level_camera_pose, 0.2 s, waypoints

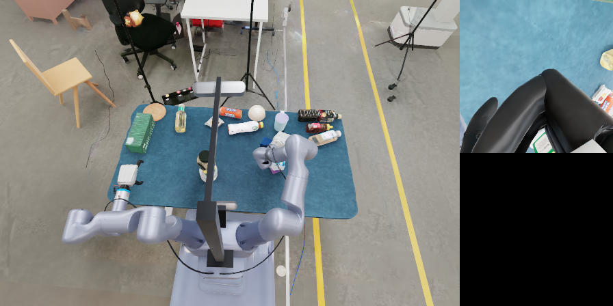R 244 1089 658, -28 95 16, 49 0 87, 51, tips -21 90 124, -37 132 142, -32 79 89, -45 82 71, -59 81 57. L -451 1100 513, 28 85 45, 5 -48 88, 91, tips -1 76 137, 13 155 144, 18 81 91, 33 83 75, 50 82 65. Camera 1274, 0 87 50, 100 0 0
R561772414472595516549500587051t500500500i500500500m500500500r500500500l500500500 L387775378528585545505452588091t500500500i500500500m500500500r500500500l500500500

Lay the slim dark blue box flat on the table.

R554771421470594515546500589005 L387775378528585545505452588097
